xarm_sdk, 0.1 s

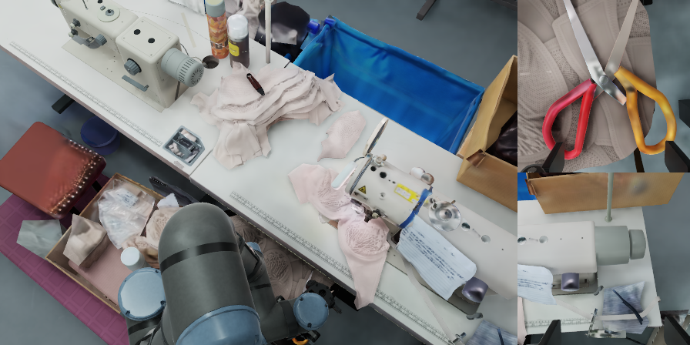R 374 -369 432, 49 -1 -87, 0 -100 1, 88. L 192 20 -80, -1 8 -100, -11 -99 -8, 88. Camera 10 -6 1208, 34 27 -90, 62 -79 0
right.set_servo_cartesian([374.0, -369.2, 432.1, 179.4, -29.6, 0.1])
right.set_gripper_position(850)
left.set_servo_cartesian([192.1, 20.5, -80.2, -175.2, 0.8, -6.6])
left.set_gripper_position(850)

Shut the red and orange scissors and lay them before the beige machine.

left.set_servo_cartesian([192.9, 21.6, -85.2, -175.1, 0.6, -6.5])
